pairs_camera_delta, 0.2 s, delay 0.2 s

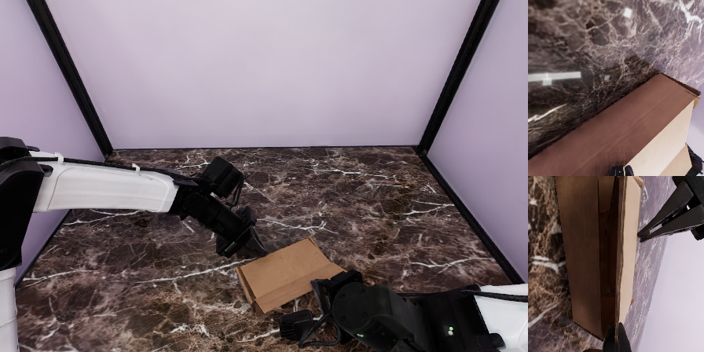R 99 201 508, -42 -7 90, -24 -95 -18, 1. L -4 166 604, 69 62 37, 71 -69 -17, 0. Camera 580, -1 -76 -65

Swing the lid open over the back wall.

R: position x=-8 y=-36 z=-13 rotation rx=-11.2 ry=+3.0 rz=-3.5 grip=-1 | L: position x=-4 y=+6 z=+1 rotation rx=-1.2 ry=-0.6 rz=+1.0
